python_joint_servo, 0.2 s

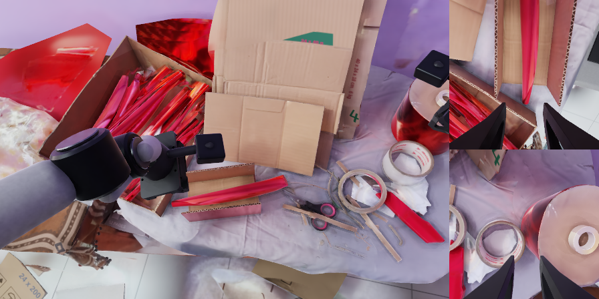R joints -43 44 -39 -84 8 49 -45, 569 -298 156, 34 12 -93, 73 -65 18, 24. L joints -48 51 -59 -108 9 51 -50, 447 152 135, 6 -20 -98, -97 -24 -1, 35. Camera 260 3 664, 42 13 -90, 8 -99 -10
right.servo_j([-0.749, 0.772, -0.677, -1.464, 0.134, 0.853, -0.780])
right.gripper.move(0.024)
left.servo_j([-0.832, 0.896, -1.032, -1.887, 0.154, 0.885, -0.881])
left.gripper.move(0.035)

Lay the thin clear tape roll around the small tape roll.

right.servo_j([-0.780, 0.814, -0.755, -1.523, 0.102, 0.822, -0.833])
right.gripper.move(0.026)
left.servo_j([-0.862, 0.982, -1.040, -1.926, 0.168, 0.873, -0.908])
left.gripper.move(0.036)
